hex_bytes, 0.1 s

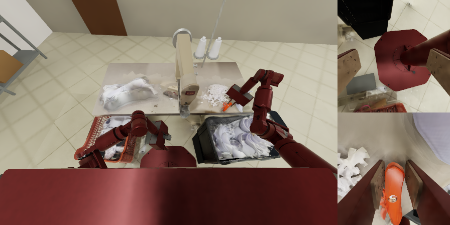R 468 690 425, 0 100 0, 64 0 -77, 21. L -2 674 134, 46 86 -23, -17 -17 -97, 74. Base. Head 0 63. Camera 703, 0 89 45, 100 0 0

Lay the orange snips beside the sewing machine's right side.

8028007FC800800800FFF800800800800800800000800800800800800
